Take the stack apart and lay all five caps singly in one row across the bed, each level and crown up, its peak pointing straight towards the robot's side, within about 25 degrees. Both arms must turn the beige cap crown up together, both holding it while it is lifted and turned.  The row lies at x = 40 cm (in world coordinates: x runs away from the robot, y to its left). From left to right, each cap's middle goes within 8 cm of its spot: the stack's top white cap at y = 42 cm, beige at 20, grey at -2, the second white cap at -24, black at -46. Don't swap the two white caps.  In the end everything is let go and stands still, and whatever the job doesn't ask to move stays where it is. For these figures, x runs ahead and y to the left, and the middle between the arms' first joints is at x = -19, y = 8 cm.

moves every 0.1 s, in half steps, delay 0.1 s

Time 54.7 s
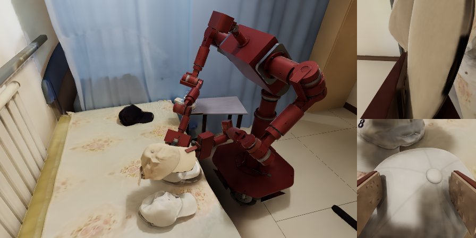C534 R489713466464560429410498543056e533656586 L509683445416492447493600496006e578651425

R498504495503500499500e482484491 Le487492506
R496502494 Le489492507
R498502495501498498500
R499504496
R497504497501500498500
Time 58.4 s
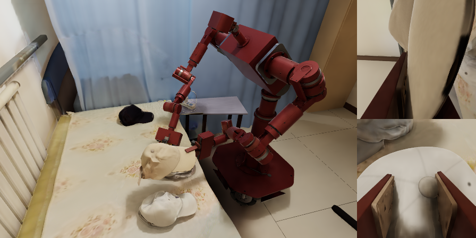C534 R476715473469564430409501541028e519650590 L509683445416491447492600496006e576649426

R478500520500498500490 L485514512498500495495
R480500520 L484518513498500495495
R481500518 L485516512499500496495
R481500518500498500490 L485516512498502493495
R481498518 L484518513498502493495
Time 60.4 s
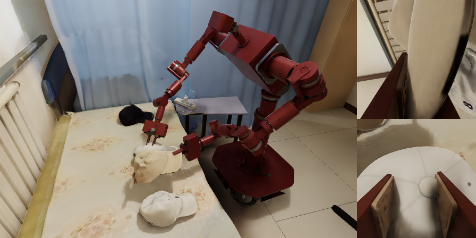C534 R456714492473564428407501536028e509648605 L493700458414505450513598488006e575652443

R481500518 L486520514498500495495
R481500518500498500490 L486518514498502493495
R481500518 L486516514498502493495
R481500518 L488518515
R481498518 L488518515498502495495
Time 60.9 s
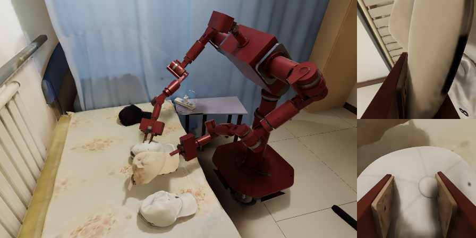C534 R451714497474564428406501535028e508648607 L489705462414509450518597486006e577654449

R480498520 L488518515498502493495e513508524
R481500518500498500490 L489518513498500495495e514508526
R481500518 L490520516498500495495
R481500518 L491520518498502493495
R481500518500498500490 L492520516498502493495
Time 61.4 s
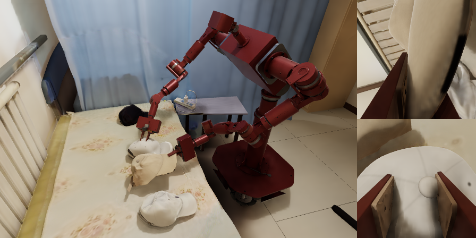C534 R445714502475564428406501534028e507647609 L486710466414513451523596484006e579655457

R482500519 L493518514498500495495
R490486511 L497510509499500497540
R497474501 L499502504501502498540
R498472499 L500500500500500500540
R497476501 L500502500500500500529e511508504
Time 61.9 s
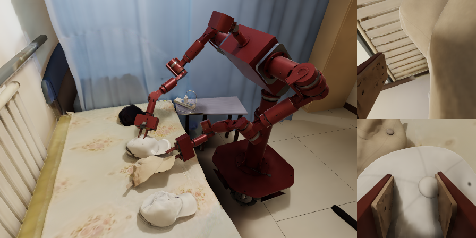C534 R442711505475564427406502534028e505646611 L484713469414515452527595483054e580654462

R499476502 L506512500504502499513e512512490
R500474500 L513522498511502498500
R500472500 L513524498511502498500
R500474500 L511522498509502499500
R497476501 L511524498510504497500
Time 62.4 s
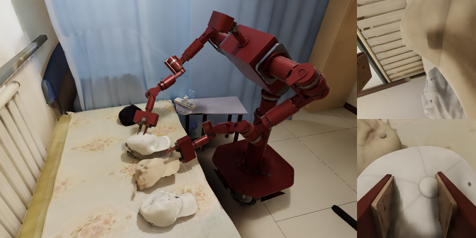C534 R442704505475564427406502534028e502644614 L487717468413519454527596488074e581656459

R497474501 L513524500511504498500
R500472500 L511522498511502500500
R500474500 L511522500509502499500
R500474500 L511522500510504497500
R500474500 L513522500511504498500
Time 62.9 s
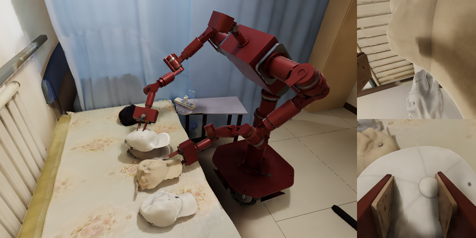C534 R442697505475564427406502533028e500642617 L490724468413525458529596497074e583658454

R497472501 L511522498511502500500
R500474500 L511522500509502499500
R497480509 L511520500511504500500
R493484519 L511522498511504498500
R492484523 L511522498510502497500
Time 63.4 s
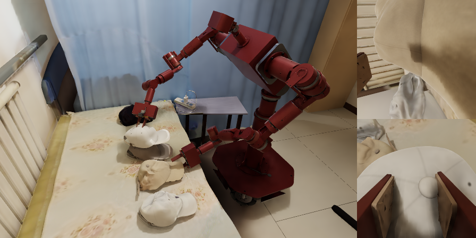C534 R442691506475564427406501533028e498639620 L493730468412531464531595507074e585660450

R492484521 L511522500511502500500
R492484521 L518510504506502500500
R492484523 L523500506
R492484523 L523498508
R492484521 L522498510e520512497
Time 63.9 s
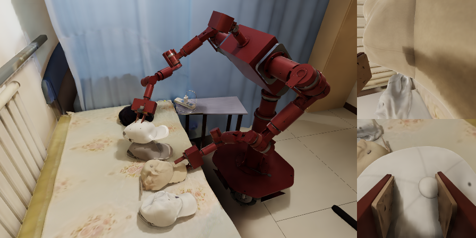C534 R440687512475564428406501533028e496638626 L498734469412534467532594513074e588662446

R492484521 L524496511
R492484521 L524494509
R492484523 L523494508
R492484521 L521494508
R496490511 L511494504
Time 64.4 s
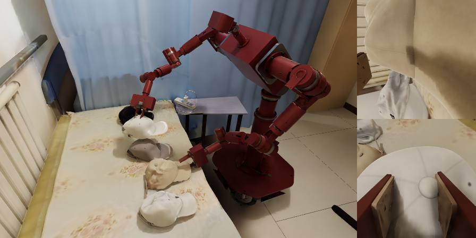C534 R438683518475564428406501533028e495636631 L505733472412534467532594513074e592664445

R495490513 L508486503
R495486519 L509478503
R492484523 L511476504
R492484521 L509474503e490494486
R492484521 L506472502e486492486
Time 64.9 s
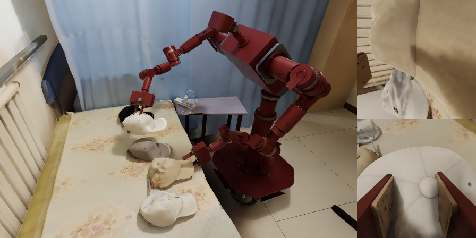C534 R436680523475564428406501533028e494634635 L509730474412535468532594512074e593664442

R492484521 L502470501
R492484521 L500468500
R492484521 L500468500
R496490511 L498482499
R499496504 L496492499e492496499
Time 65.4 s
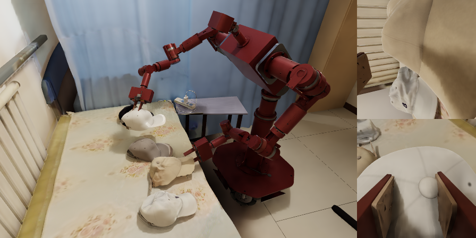C534 R434676528475564428406501533028e494632639 L511723474412534468532594512074e590663438

Re505508498 L496494501e493496502
Re505508498 L494494500
L496496501
L496496499
L498496499
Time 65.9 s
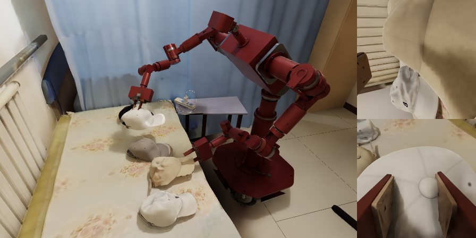C534 R434675529475564428406501533028e494633639 L511723474412534467532594512074e589662438

hold
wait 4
L489504496
L477506492
L476506491
L476506491
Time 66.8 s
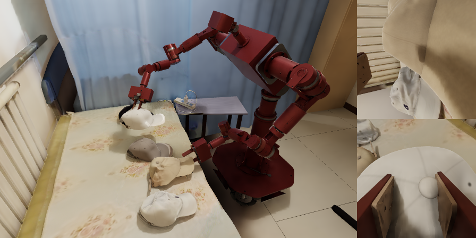C534 R434675529475564428406501534028e494633639 L508723472412534467532594511074e589662438

L476508491
L476510491
L477512492
L477510492
L486506497
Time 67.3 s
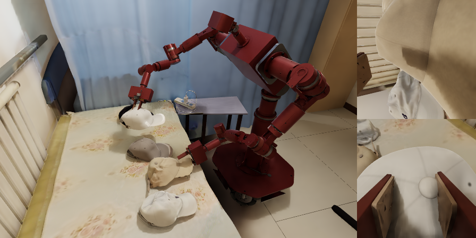C534 R434675529475564428406501534028e494633639 L502726470412534467532594511074e587661439

L489508496
L487510495
L487510495
L489510496
L489510496
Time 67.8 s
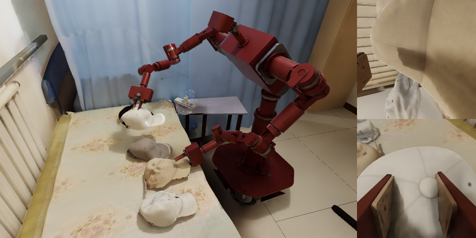C534 R434675529475564428406501534028e494633639 L498728468412534467532594512074e586660441

L489508496
L492506497
L494508498498500499500e511508506
L494508498e512508509
L498508499
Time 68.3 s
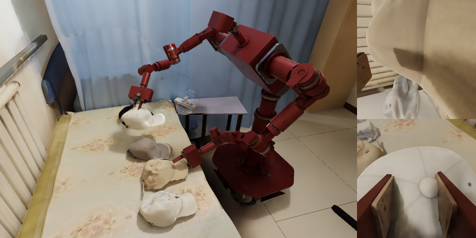C534 R434675529475564428406501534028e494633639 L495730467412534467532594511074e586660443

L496508501
L496508501
L498506499
L498504499
L496504499
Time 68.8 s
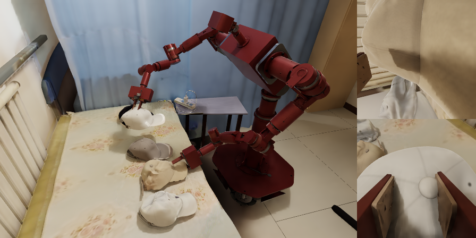C534 R434675529475564428406501534028e494633639 L494732467412534467532594511074e587661445

L496504499
L498504499
L497504501
L498504499
L498504499
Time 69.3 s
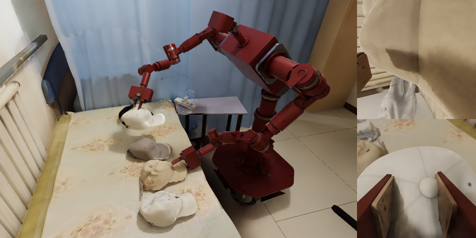C534 R434675529475564428406501534028e494633639 L493733467412534467532594511074e587661447

L498504499
L498504499
L498504499
L498504499
L497504501e509506505
